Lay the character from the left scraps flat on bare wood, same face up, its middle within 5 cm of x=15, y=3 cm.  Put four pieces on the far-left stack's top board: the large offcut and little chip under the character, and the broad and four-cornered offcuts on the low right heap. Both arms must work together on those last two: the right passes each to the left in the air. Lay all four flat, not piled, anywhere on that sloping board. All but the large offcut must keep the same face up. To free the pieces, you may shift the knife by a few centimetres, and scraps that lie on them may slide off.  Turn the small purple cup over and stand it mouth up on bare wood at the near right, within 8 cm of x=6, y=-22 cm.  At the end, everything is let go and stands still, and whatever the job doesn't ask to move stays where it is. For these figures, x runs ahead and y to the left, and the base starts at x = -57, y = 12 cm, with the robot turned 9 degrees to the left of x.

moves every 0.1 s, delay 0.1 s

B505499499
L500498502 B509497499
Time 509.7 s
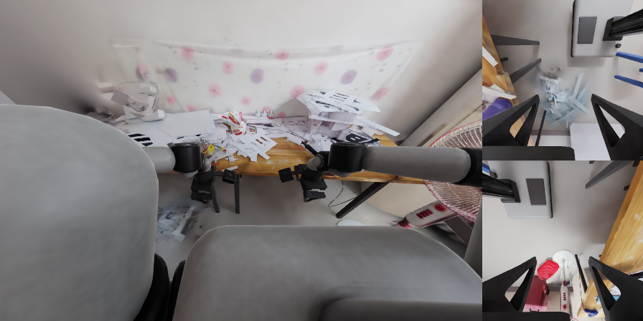C546 R563616321501600502500498600089e618529268 L471618319500600499502499400089e417529267

L501498502 B514496499
L500499502 B517495499
L500499501 B518494499
L501498501 B518494498
L500499501 B518494498
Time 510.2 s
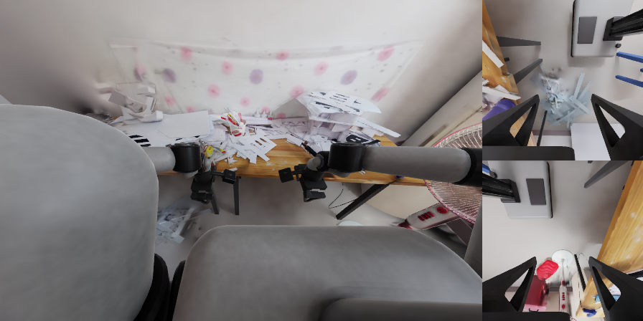C546 R560615323501600502501498600089e614528269 L468617323500600499501499400089e414528271

B518494498
B519494499
B519494499
B519494499
B518494498
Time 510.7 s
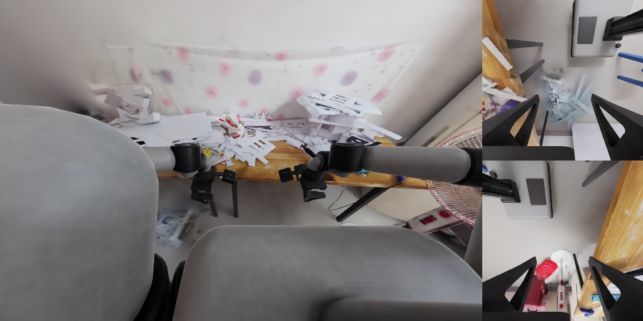C546 R562614321501600502501498600089e616527267 L470617320500600499501499400089e415528269

B518494498
B518494498
B518494498
B518494499
B518494499
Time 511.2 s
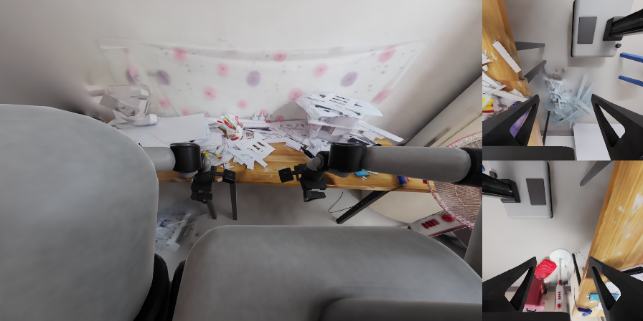C545 R560614321501600502501498600089e614526268 L468616320500600499501499400089e414527269

B518494499
B519494499
B519494498
B519494498
B518494498
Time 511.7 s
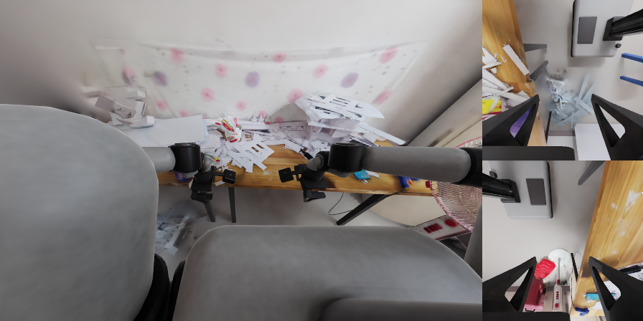C545 R560614322501600502501498600089e614527268 L468616321500600499501499400089e413527269

B518494499
B518494499
B518494498
B518494498
B518494498
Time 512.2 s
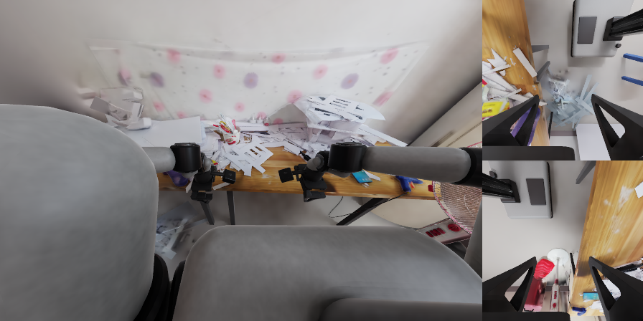C545 R560615322501600502500498600089e614527269 L468617320500600499502499400089e414528268

B518494499
B519494499
B519494499
B519494498
B518494498
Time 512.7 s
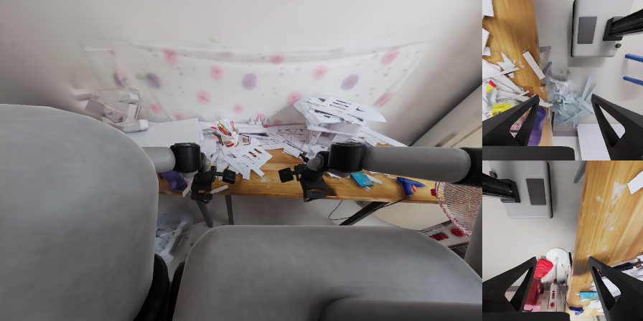C546 R563616320501600502500498600089e617529267 L471618319500600499501499400089e417529267

B518494498
B518494499
B518494499
B519494499
B519494498
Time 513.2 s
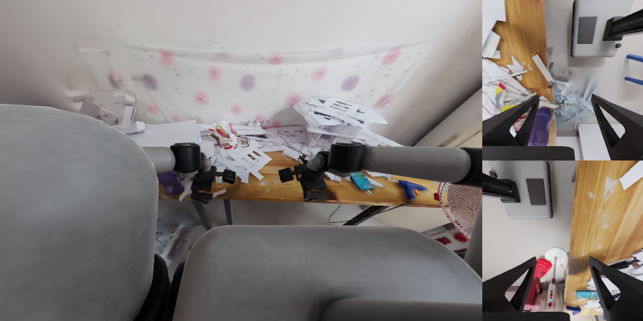C546 R563616322501600502500498600089e617528268 L471618320500600499502499400089e417529269

B518494498
B518494498
B518494499
B518494499
B519494499
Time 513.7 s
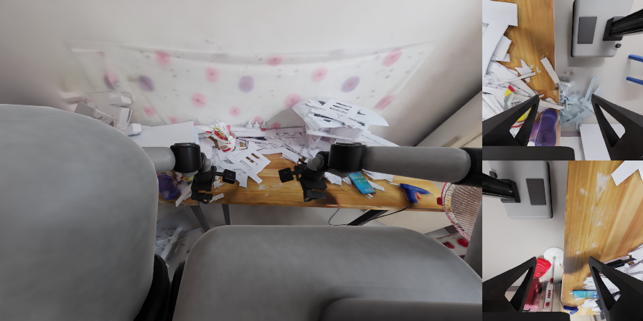C546 R561615321501600502501498600089e614527267 L469617320500600499501499400089e414528269

B519494498
B519494498
B518494498
B518494499
B518494499
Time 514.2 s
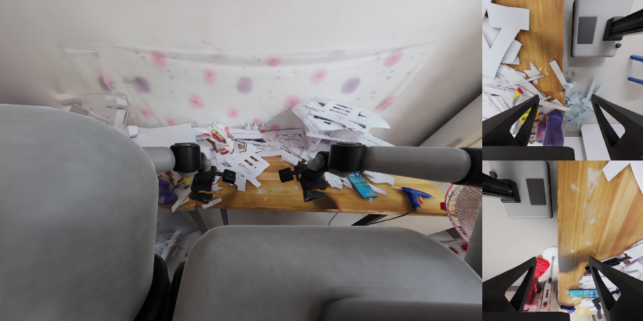C545 R560617321501600502500498600089e614529268 L468619320500600499502499400089e414530268

B518494498
B518493498
B518493498
B518494499
B519494499
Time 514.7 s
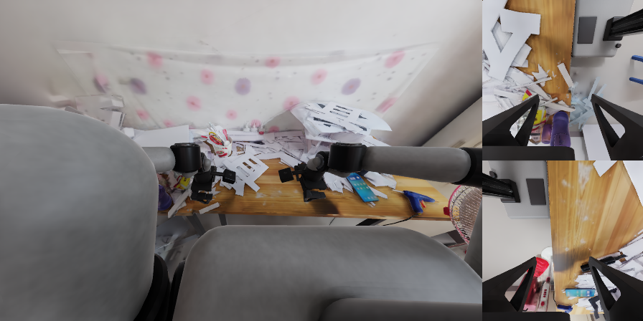C546 R556613325501600502500498600089e610526271 L464615324500600499501499400089e410526272

B519494499
B519494498
B518494498
B518494499
B518494499
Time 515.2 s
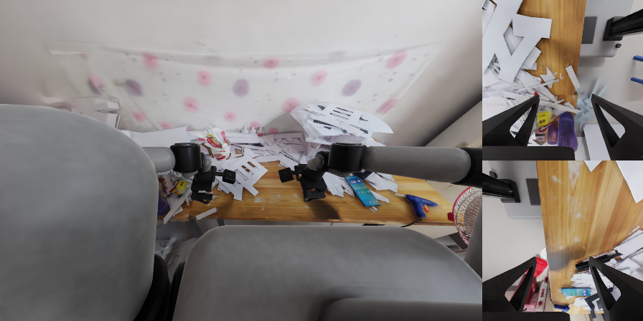C546 R561616321501600502499498600089e616529269 L469618319500600499502499400089e416529267

B518494499
B518494498
B518494498
B518494498
B519494499
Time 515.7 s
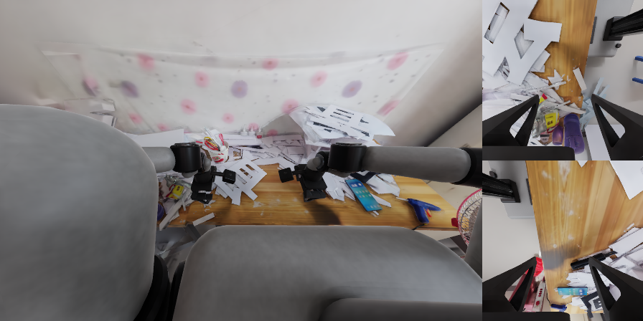C546 R563612323501600502500498600089e617525269 L471614322500600499501499400089e417525270

B519494499
B519494498
B519494498
B518494498
B518494499
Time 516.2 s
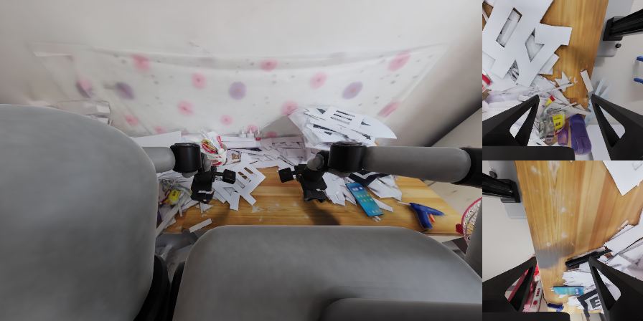C545 R562616322501600502500498600089e616529269 L470618320500600499502499400089e416529268

B518494499
B518494498
B514495499
B509497499
hold
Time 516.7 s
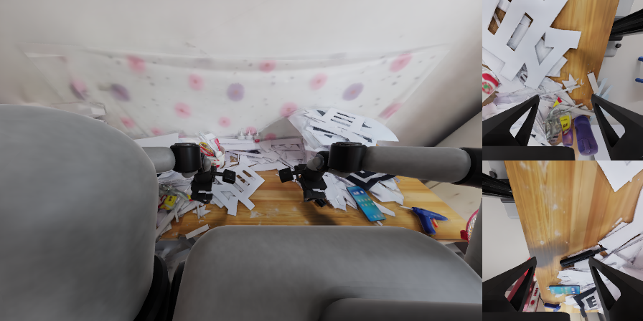C546 R559617321501600502501498600089e614529267 L468619320500600499501499400089e413530268

hold
hold
hold
R506502503501494499500 L503501504500502500500
R512504506502487498500 L506503508500505500500
R519505506502483497500 L510504511500508501494
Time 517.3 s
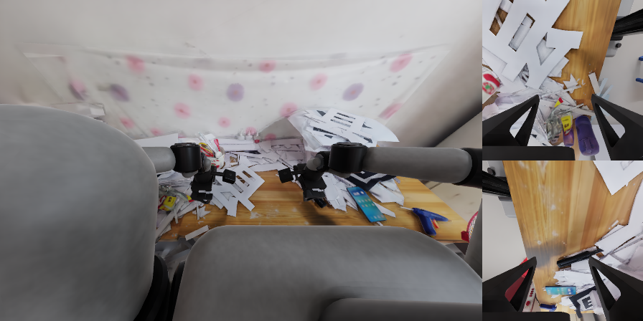C546 R559617322500600503494497600089e614528266 L468619321500600499500499400089e413530269

R522504508503483496500 L512505512500509501494
R522504508503482496500e498484490 L513505513500509500492e510499516
R521505507502482496500e497485492 L513505514500509500500e510498516
R521502512504482496495 L513503515501509501493
R519500516506481497495 L515503516502510501500
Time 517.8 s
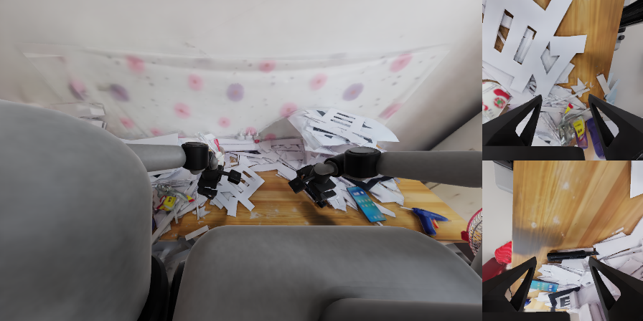C546 R569621324504600507462496592088e614523261 L472622326498600498486498401078e417532275

R520504511504482497495 L513505514501510501493
R521505510504482497500 L512506512500510501500
R520505510504481497500 L512506513500509501494
R520504510504482497500 L513506513500509501500
R519504510503482497500 L513506513500510501494
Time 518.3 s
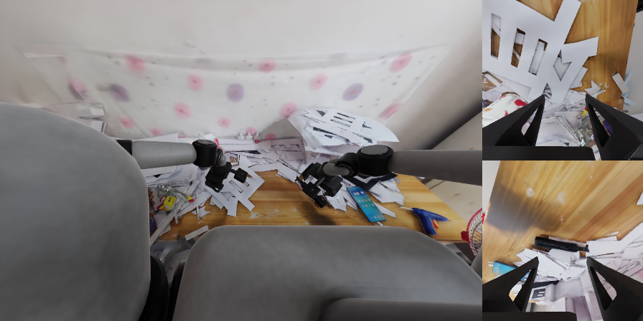C546 R578622329505599515432492573082e614521259 L478625333497600500471499404068e421534281

R518506509503481497500 L513505513500510500495
R519506510503481498495 L512504514500509501493
R517506509503481498495 L512505514500509501500
R517506510503482498500 L513505514501509501494
R515507509503481498500 L513504514501509501500
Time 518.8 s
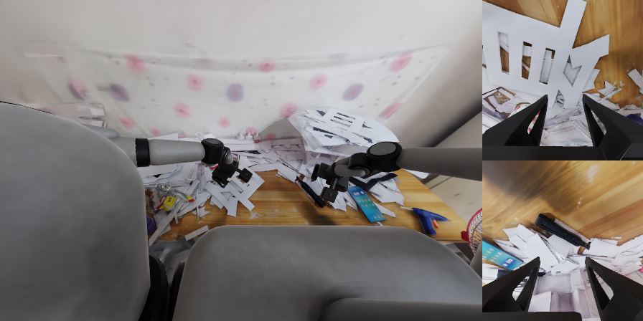C546 R588625334504597522412493546077e614521260 L483628339495600501456499410058e425538287

R515507508503481498500 L513505514500510501493
R515506508503481498500 L513505514500510500495
R514506508503481498495 L513506512500510501492
R513507507503481497495 L512508510500511501495
R511508505502481498500 L513508509500511501494
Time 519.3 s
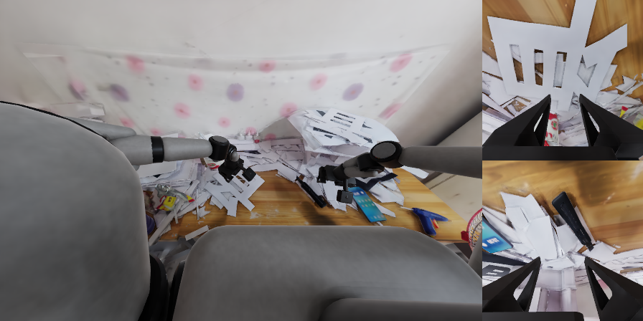C546 R596627338501596529401496514073e614524262 L489630346494600502442499419047e430540292

R510508505502481498500 L512508509500509501500
R512508505502483498500 L512508507500507501500
R510509503501486499500 L511507505500506500500
R508508502501489499500 L509506503500505500500
R505506502501493499500 L505504503500503500500
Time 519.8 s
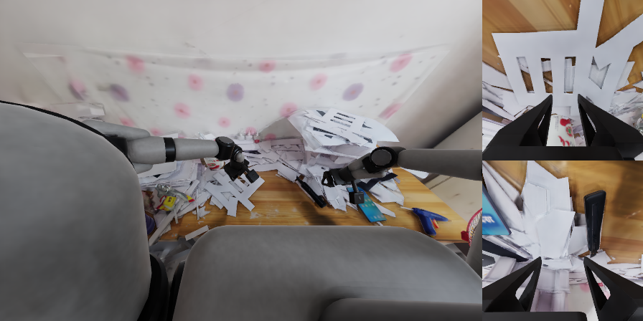C546 R602631341496595532401501485072e614527264 L494634350494600503432498427043e434544295

R503505502501494500500 L505504502500503500500
R503505502501494500500 L504504501
R503505501501494500500 L504503501500502500500
R502505501501495500500 L504503501500503500500
R502505501501495500500 L504504501
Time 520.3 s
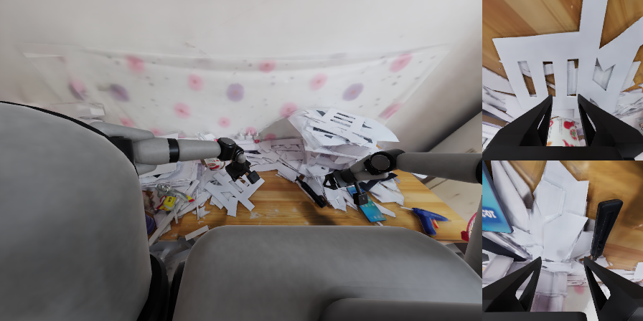C546 R605633341494594533403503474072e614528265 L495636350494600503429498429043e435545296

R502505500500495500500 L504504501500502500500
R501504500500496500500 L503503500
R499503500 L502501500
R498502500
hold
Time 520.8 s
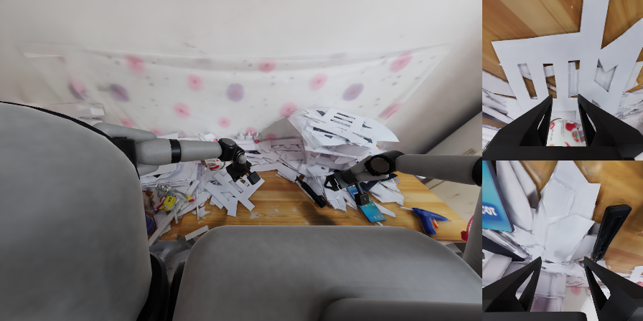C546 R606635341493594533405504469072e614529266 L496637350494600503428498430043e436546296

hold
hold
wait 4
R501500500500505501500
R502499499500510502500
R503499499501514502500
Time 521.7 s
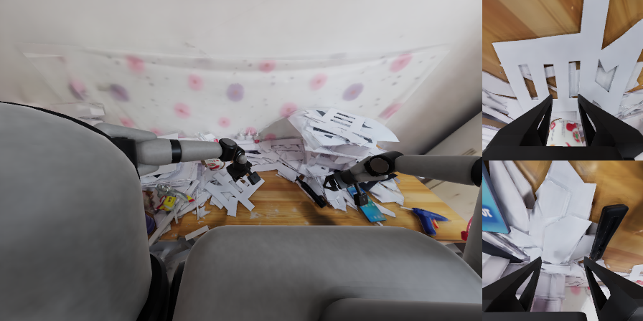C546 R605635341492594533404501472072e614529266 L496637350494600503428498431043e436546296

R507498499501516500500
R505498499501516501500
R504498499501516501500
R505499499501515501500
R505499498501513501500
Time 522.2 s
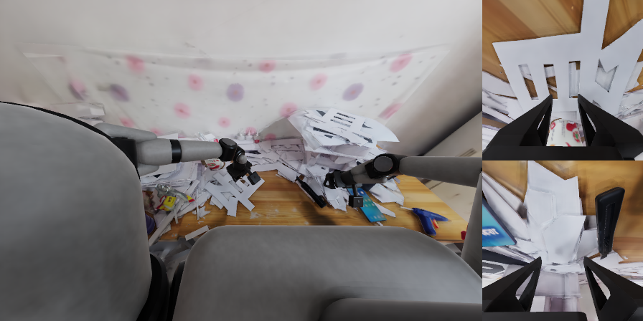C546 R607635341498593536400498498072e615528264 L496637350494600503428498431043e436546296

R504500498500508500500
R503500498499503499500
R502500498
R502500499
R502499499
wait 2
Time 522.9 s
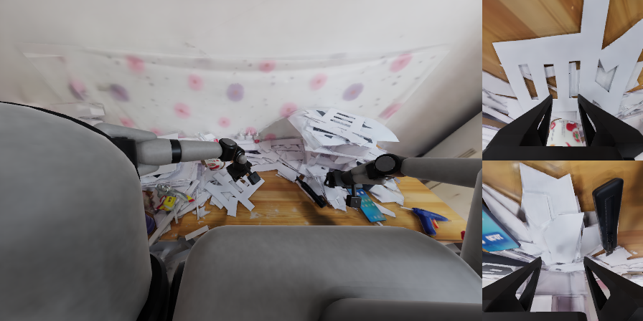C546 R607635341500593537400498506072e615528263 L496637350494600503428498431043e436546296

hold
hold
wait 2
R499509500501500501500 L503509500
R499517500 L507519499
R498520499 L508521497
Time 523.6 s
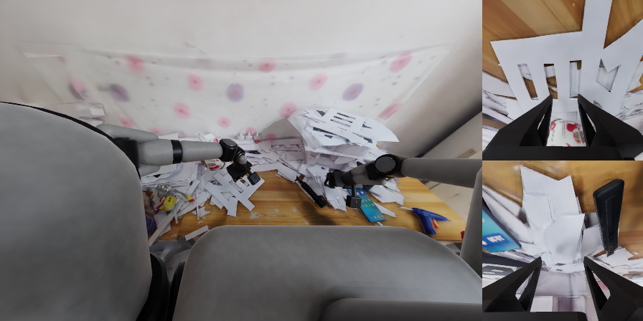C546 R608636340501593537400498508072e615528263 L496639351493600504428498431043e437547297

R498517499 L507517497500501500500
R498512502 L502513499
R498511502 L501513498
R498507502 L501509498
R498503502 L501504498
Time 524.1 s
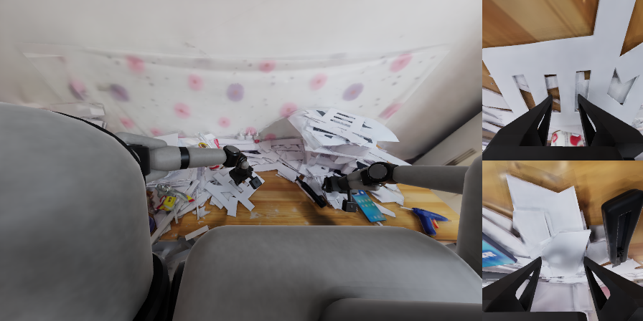C546 R608643340501593536400498508072e615532265 L498646350493600504427498431043e439552298

R498502502501500501477 L501501499500500500475
R498502502501500501477 L500500499500500500475
R498502501501500501488 L500500499500500500486
R498501502501499501489 L500500499500500500491
R499501501500499501489 L500501499500500500491
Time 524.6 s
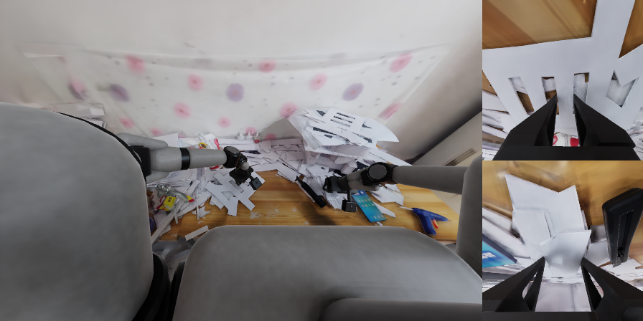C546 R608643340501593537400498508061e615533265 L499646350493600504427497431027e439552298

R498501501500499501489 L500501499500500500491
R497499498498499501490 L500496499
R497497495495499501490 L500490499
R497498490496499501490 L500488499
R496499487498500501490 L499484501
R498492486499500501491 L498485501
R499484489500500501491 L498485501
